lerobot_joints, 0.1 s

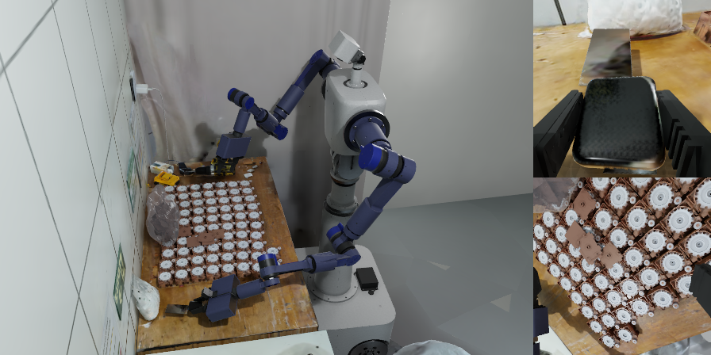R joints -46 114 59 -87 3 112 82, 502 47 259, 35 20 -92, -60 -70 -38, 81. L joints 65 94 -112 -83 -23 51 41, 631 536 41, 88 -15 -45, -17 -98 -1, 39. Camera 515 1619 1291, -9 -82 -56, -99 11 0
{"right_j1.pos": -46.1, "right_j2.pos": 113.6, "right_j3.pos": 59.4, "right_j4.pos": -87.3, "right_j5.pos": 2.6, "right_j6.pos": 112.2, "right_j7.pos": 82.0, "right_grip.pos": 99, "left_j1.pos": 64.7, "left_j2.pos": 94.3, "left_j3.pos": -112.1, "left_j4.pos": -82.7, "left_j5.pos": -22.9, "left_j6.pos": 51.4, "left_j7.pos": 40.6, "left_grip.pos": 48}

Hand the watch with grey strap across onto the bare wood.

{"right_j1.pos": -46.1, "right_j2.pos": 113.6, "right_j3.pos": 59.4, "right_j4.pos": -87.3, "right_j5.pos": 2.6, "right_j6.pos": 112.2, "right_j7.pos": 82.0, "right_grip.pos": 99, "left_j1.pos": 64.8, "left_j2.pos": 94.1, "left_j3.pos": -112.1, "left_j4.pos": -82.3, "left_j5.pos": -23.5, "left_j6.pos": 51.1, "left_j7.pos": 41.3, "left_grip.pos": 0}
